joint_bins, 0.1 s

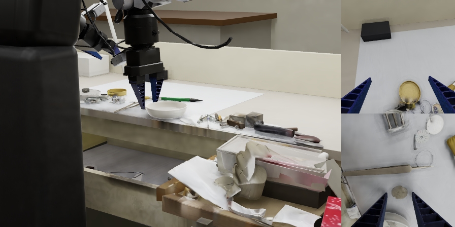R joints -66 -15 70 -71 -55 82 -105, 341 -6 12, 0 -1 -100, 100 -8 0, 44. L joints 4 7 0 -119 13 52 95, 440 212 109, 81 -13 -57, -14 -99 2, 103. Camera -790 -913 335, 78 58 -23, 59 -81 -1

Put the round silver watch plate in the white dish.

128 128 128 128 128 128 128 102 128 128 128 128 128 128 128 255
